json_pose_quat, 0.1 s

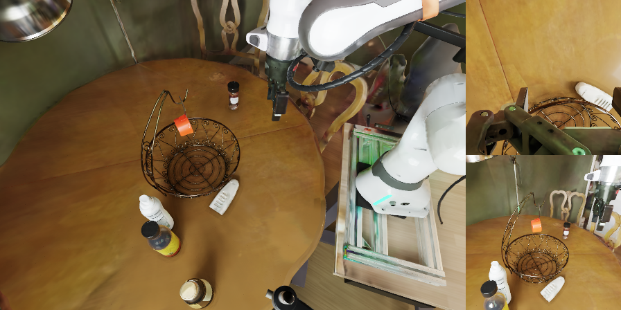R 394 -7 260, -3 9 -100, -33 94 10, 88. Camera 363 465 732, 16 -52 -84, -95 -30 0
{"arm": {"position": [0.394, -0.007, 0.260], "rotation": [0.008, 0.167, -0.985, -0.047], "gripper": 0.088}}

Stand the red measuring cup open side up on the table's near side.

{"arm": {"position": [0.430, 0.029, 0.270], "rotation": [-0.077, 0.244, -0.959, -0.123]}}
